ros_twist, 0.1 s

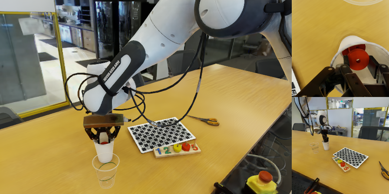R 641 90 79, 0 0 -100, 59 80 -1, 37. Camera 105 450 593, 60 -68 -42, -74 -68 4

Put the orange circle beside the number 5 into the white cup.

twist: {linear: {x: 0.010, y: -0.004, z: -0.007}, angular: {x: -0.03, y: 0.00, z: -0.03}}
gripper: {position: 0.000}
